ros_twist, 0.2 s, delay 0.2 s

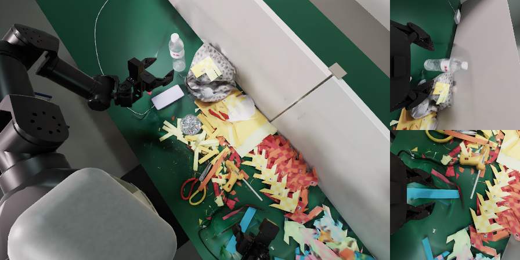R 281 -297 32, 20 8 -98, 40 -92 1, 49. L 418 467 139, 88 31 -35, 34 -94 1, 92. Camera 233 -11 940, 14 19 -97, 81 -58 0

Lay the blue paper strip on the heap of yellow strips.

right_twist: {linear: {x: -0.004, y: 0.003, z: -0.022}, angular: {x: -0.01, y: 0.01, z: 0.01}}
right_gripper: {position: 0.044}
left_twist: {linear: {x: 0.000, y: 0.000, z: 0.000}, angular: {x: 0.00, y: 0.00, z: 0.00}}
left_gripper: {position: 0.092}
